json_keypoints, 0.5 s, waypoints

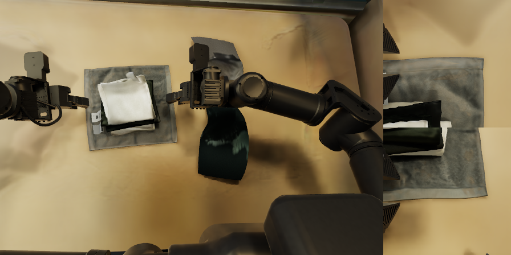R 418 157 58, 15 35 -92, 6 -94 -34, 31. L 398 469 60, 18 -12 -98, 6 -99 13, 27. Camera 159 193 846, 20 -11 -97, -2 -99 11
{"right": {"points": [399.2, 115.6, 168.5, 416.1, 181.2, 66.2, 419.2, 133.5, 48.8]}, "left": {"points": [376.6, 483.9, 177.3, 399.7, 445.8, 63.3, 397.0, 492.7, 57.0]}}

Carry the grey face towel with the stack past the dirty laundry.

{"right": {"points": [401.3, 127.6, 128.0, 417.5, 192.7, 25.5, 420.9, 146.2, 8.5]}, "left": {"points": [381.5, 473.3, 135.3, 405.7, 435.3, 21.5, 401.6, 483.1, 15.0]}}
